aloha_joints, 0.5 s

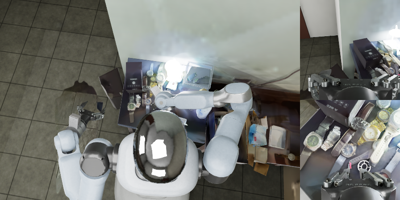R joints 8 66 -81 100 117 -28 52, 371 15 205, 19 15 -97, 59 -81 0, 22. L joints 109 -80 -73 -135 -13 35 44, 296 334 400, 77 -21 -61, -26 -97 0, 103. Camera -46 21 1590, 31 2 -95, 7 -100 0
[1.911, -1.394, -1.274, -2.351, -0.223, 0.603, 0.776, 1.00, 0.137, 1.146, -1.420, 1.746, 2.041, -0.481, 0.899, 0.22]

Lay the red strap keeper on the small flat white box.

[1.911, -1.394, -1.274, -2.351, -0.223, 0.603, 0.776, 1.00, 0.139, 1.187, -1.475, 1.719, 2.021, -0.447, 0.864, 0.23]
